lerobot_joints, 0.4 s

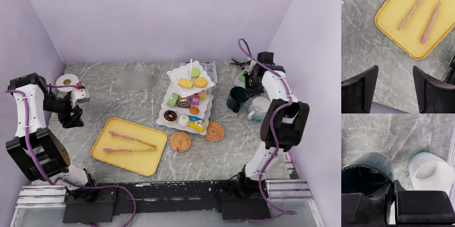R joints -11 103 84 -45 -3 -9, 400 -377 134, 44 -2 -90, -2 -100 1, 6. L joints 25 87 80 -87 38 95, 254 338 199, 22 -58 -79, -94 -35 0, 60. Camera -192 7 941, 52 -3 -85, -3 -100 2
{"right_j1.pos": -10.9, "right_j2.pos": 103.2, "right_j3.pos": 84.2, "right_j4.pos": -45.2, "right_j5.pos": -3.3, "right_j6.pos": -8.8, "right_grip.pos": 7, "left_j1.pos": 24.6, "left_j2.pos": 86.5, "left_j3.pos": 80.0, "left_j4.pos": -86.9, "left_j5.pos": 37.9, "left_j6.pos": 95.2, "left_grip.pos": 66}

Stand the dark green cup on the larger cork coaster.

{"right_j1.pos": -2.8, "right_j2.pos": 80.8, "right_j3.pos": 60.0, "right_j4.pos": -42.8, "right_j5.pos": -2.8, "right_j6.pos": -7.1, "right_grip.pos": 0, "left_j1.pos": 24.6, "left_j2.pos": 86.5, "left_j3.pos": 80.0, "left_j4.pos": -86.9, "left_j5.pos": 37.9, "left_j6.pos": 95.2, "left_grip.pos": 66}
